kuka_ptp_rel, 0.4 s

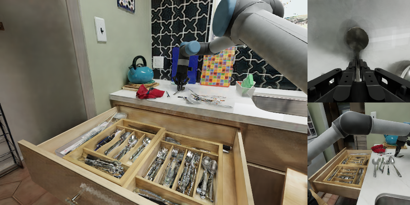R joints -217 -28 41 -94 -82 42, 753 -356 28, -4 21 -98, -98 -18 1, 6. Camera 207 454 261, 66 -67 -33, -71 -70 0

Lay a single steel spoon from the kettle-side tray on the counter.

PTP_REL {A1 -0.05, A2 -1.15, A3 -0.32, A4 1.58, A5 -0.01, A6 -0.01}
GRIP(60.3)
